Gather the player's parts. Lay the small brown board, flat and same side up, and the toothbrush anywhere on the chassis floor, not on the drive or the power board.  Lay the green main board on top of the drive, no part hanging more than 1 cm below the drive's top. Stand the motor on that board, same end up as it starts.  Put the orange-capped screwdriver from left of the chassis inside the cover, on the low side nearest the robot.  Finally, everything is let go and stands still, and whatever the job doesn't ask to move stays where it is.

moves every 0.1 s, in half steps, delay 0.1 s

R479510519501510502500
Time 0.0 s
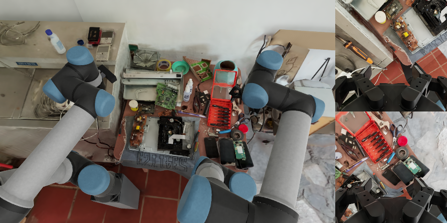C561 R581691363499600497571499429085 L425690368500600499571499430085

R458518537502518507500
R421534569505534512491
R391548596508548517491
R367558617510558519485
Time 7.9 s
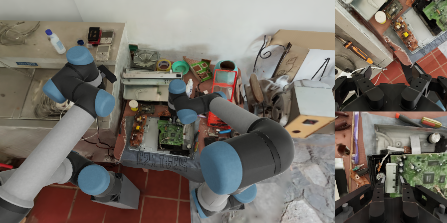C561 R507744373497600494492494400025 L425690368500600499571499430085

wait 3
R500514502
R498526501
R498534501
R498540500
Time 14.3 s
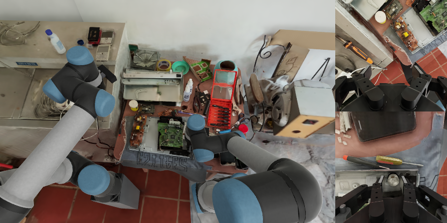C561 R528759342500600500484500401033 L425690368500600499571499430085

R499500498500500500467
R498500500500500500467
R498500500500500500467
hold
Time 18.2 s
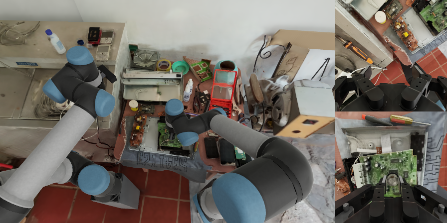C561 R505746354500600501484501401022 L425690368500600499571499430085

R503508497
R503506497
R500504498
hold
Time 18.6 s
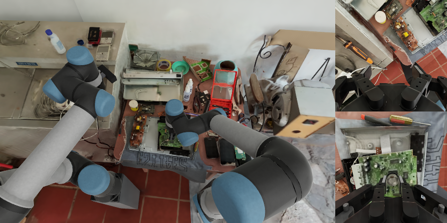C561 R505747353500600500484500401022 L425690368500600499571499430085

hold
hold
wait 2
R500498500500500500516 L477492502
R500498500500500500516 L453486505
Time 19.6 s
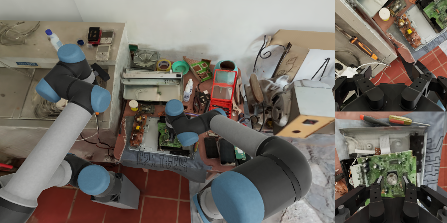C561 R505747353500600500484500401038 L414687369500600499571499430085

R475436502505480497500 L333446515
R456436501510458492500 L329446516
R430454501516428487500 L333446515
R407472499520406485500 L337448514
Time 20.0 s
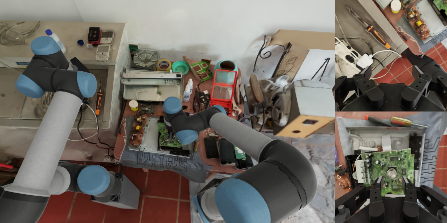C561 R502740353502600502494502400038 L394681372501600499571499430085

R391488499523390481494 L363456513
R379498498524382479494 L386464510
R372504499526376478492 L422476507
R370506498526374478490 L451484504
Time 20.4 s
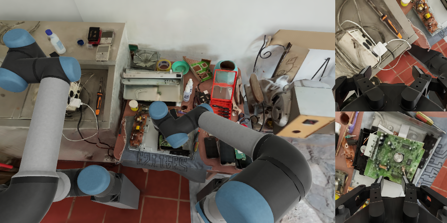C561 R489739353506599513539510408033 L379676373501600499571499430085

R369508498526374478500 L473490501
R369508498526374478500 L487494501
R369508498527374476500 L494496500
R369508498527374476500 L496498501
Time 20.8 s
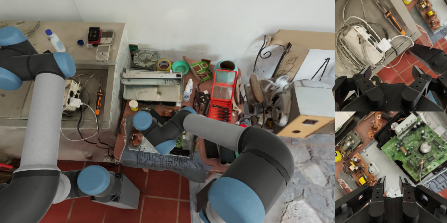C561 R474740353504596527580513442028 L376676373501600499571499430085

R370510498527372476500
R372510499526372478500
R376514500526378478495
R381518499524382479495
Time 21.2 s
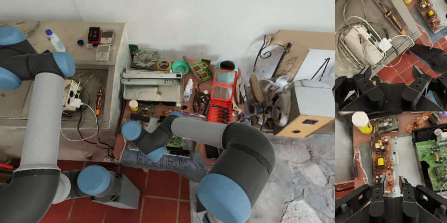C561 R458741353496593537599508492028 L375675373500600499571499430085

R373532503518412484495
R365546505513442489490
R366562509508466494500
R369572512505484497500
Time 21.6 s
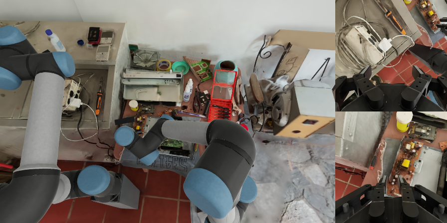C561 R443745353488590541597501526023 L375675373500600499571499430085

R395572515502492499500
R417568518502496500505
R447550513500498500505
R466534510500500500505
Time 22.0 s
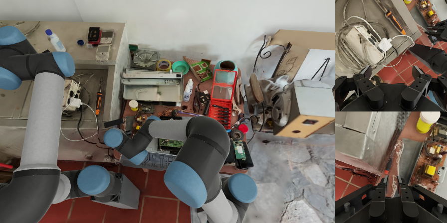C561 R431753355487590542596500529018 L375675373500600499571499430085

R482520506500500500505
R491512502
R496506501
R496504499
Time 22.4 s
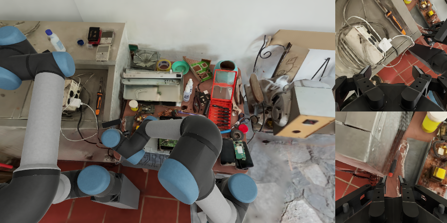C561 R429755356487590542596500529023 L375675373500600499571499430085

hold
hold
hold
hold
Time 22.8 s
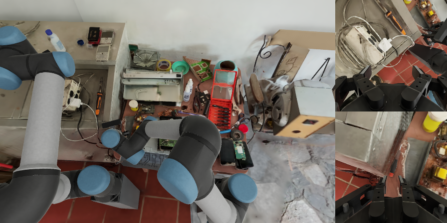C561 R429756356487590542596500529023 L375675373500600499571499430085

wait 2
R498514510500504500500
R493528519500508500500
R492536525500508500500
R491542527500508500500
R494538523
R497532520
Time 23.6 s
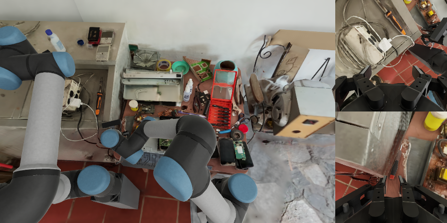C561 R428760358488590542596500526023 L375675373500600499571499430085

R498524516
R500518515
R501512511
R502510509
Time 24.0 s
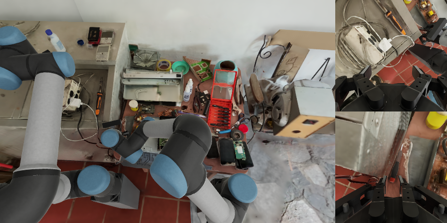C561 R427762360489590542597500526023 L375675373500600499571499430085

R502506507
R502504507
R500502506
R501502504
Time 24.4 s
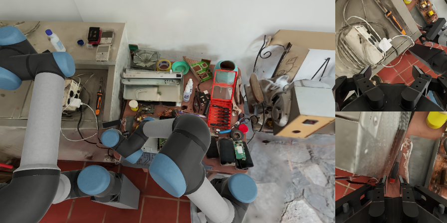C561 R427763360489590542597500526023 L375675373500600499571499430085

R501500504
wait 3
R501500502
R501500504
R503500503500500500477
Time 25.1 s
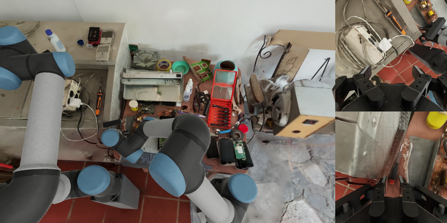C561 R427763360489590542597500526023 L375675373500600499571499430085

R503500503500500500477
R503500503500500500477
R503500503
R502500500500500500490
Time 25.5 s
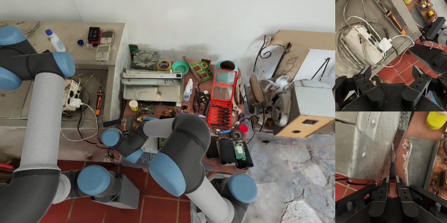C561 R427763361489590542597500526010 L375675373500600499571499430085

R502502499500500500490
R508480494500500500490
R516460487
R533440492
R548426498
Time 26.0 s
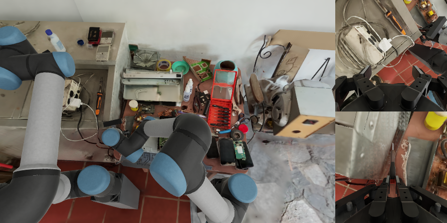C561 R429761360489590542597500525010 L375675373500600499571499430085

R575416513
R598412529
R619418551502494500490
R633424569503488503490
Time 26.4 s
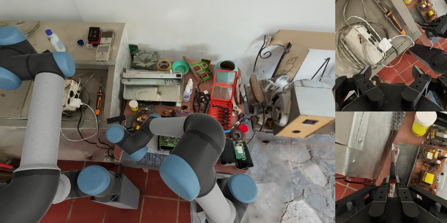C561 R438752363489590542597500526010 L375675373500600499571499430085

R641442594509474506490
R647458614515462508490
R648470631518452511490
R650480641522446512490
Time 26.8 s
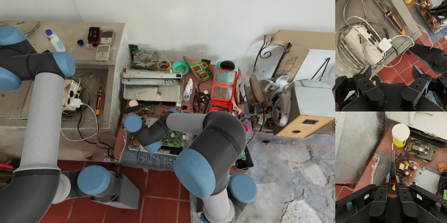C561 R455746375482588543593501536010 L375675373500600499571499430085

R650486648522442512490
R650490650524442512490
R643498644522448512490
R634506637518456509490
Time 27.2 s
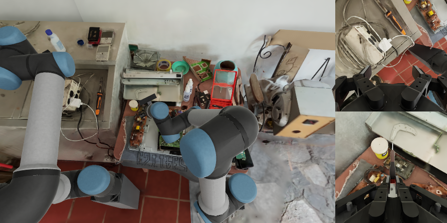C561 R475745395466583545581501559010 L375675373500600499571499430085

R624518629513468507490
R614530622509480504490
R593534604505490503490
R577532588
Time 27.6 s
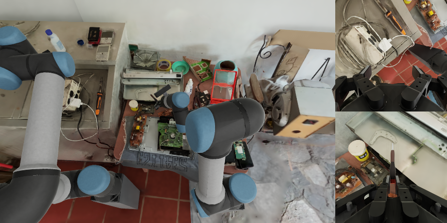C561 R488747408460580544574500567010 L375675373500600499571499430085

R552524563
R531514539
R517508523
R507502512
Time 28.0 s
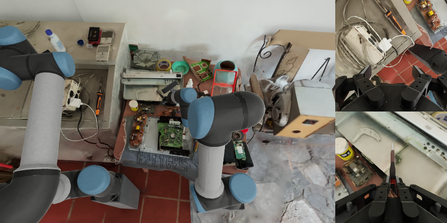C561 R494750415459579545574500567010 L375675373500600499571499430085

R500500506
R499498504
hold
hold
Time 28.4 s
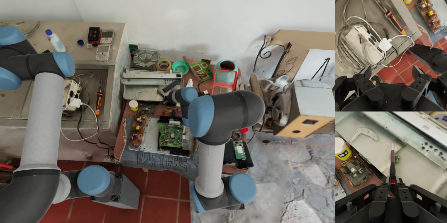C561 R494750416459579545574500568010 L375675373500600499571499430085

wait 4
R500510506498498500490
R501518513
R502522517500496498490
R501524519
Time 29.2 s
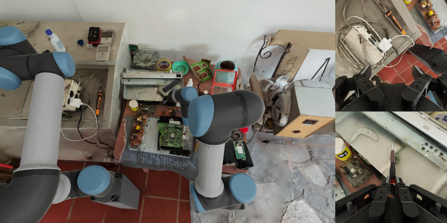C561 R494751417459580544573500568010 L375675373500600499571499430085

R502524515
R501526511
R502522507
R501518504
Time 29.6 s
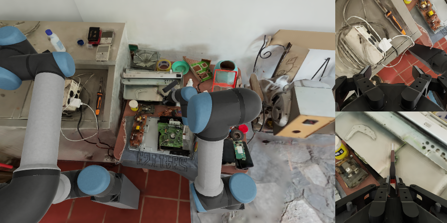C561 R494754418459580544573500569010 L375675373500600499571499430085

R501512502
R501508502
R502504500
hold
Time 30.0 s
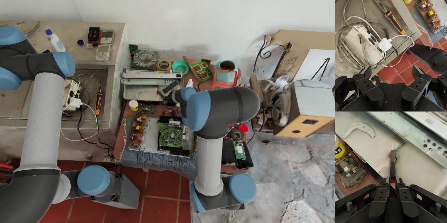C561 R494756418459580544572500569010 L375675373500600499571499430085

hold
hold
hold
hold
